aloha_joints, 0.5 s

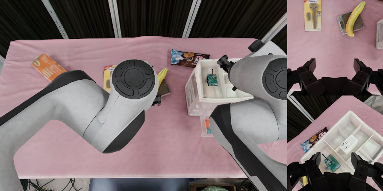R joints 0 -14 -10 -147 -27 164 14, 539 -329 292, 50 -18 -85, -65 -73 -23, 62. L joints -17 -10 -16 -138 6 137 -85, 436 -15 263, 21 1 -98, 4 -100 -1, 78. Camera 234 -35 849, 37 0 -93, 0 -100 0
[-0.305, -0.179, -0.273, -2.405, 0.109, 2.399, -1.478, 0.92, 0.005, -0.242, -0.169, -2.562, -0.470, 2.854, 0.243, 0.73]

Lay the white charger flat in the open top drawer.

[-0.305, -0.179, -0.273, -2.406, 0.109, 2.400, -1.478, 0.92, 0.505, -0.324, -0.832, -2.688, -0.340, 3.141, -0.718, 0.73]
